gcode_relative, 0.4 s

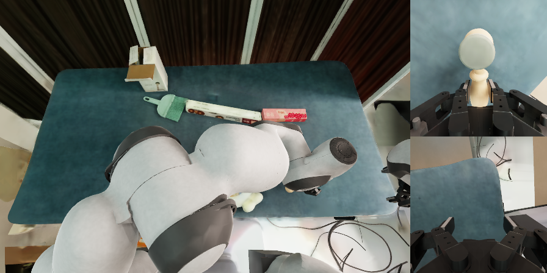R 281 -547 155, 0 0 -100, -99 11 0, 81. L 305 -299 49, -1 0 -100, -77 -63 1, 28. Camera 112 6 875, 41 3 -91, 3 -100 -2

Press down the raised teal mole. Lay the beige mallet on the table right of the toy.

T1 G91 G1 X-1.3 Y-7.0 Z0.3 A-0.3 B0.1 C-0.5 S80.9
T2 G91 G1 X-0.2 Y-0.6 Z-11.7 A0.0 B0.0 C0.0 S0.0
